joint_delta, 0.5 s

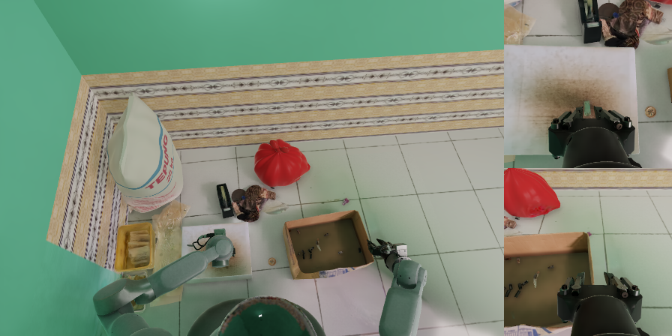R joints -66 65 54 82 -8 -39 -43, 459 -485 167, 61 8 -79, 12 -99 0, 40. L joints 32 -52 36 -94 -113 24 -68, 390 144 127, 17 2 -98, 14 -99 1, 23. Camera 69 21 1528, 47 1 -88, 4 -100 0

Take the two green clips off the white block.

R500500500500500500500501 L489507520500494489509490
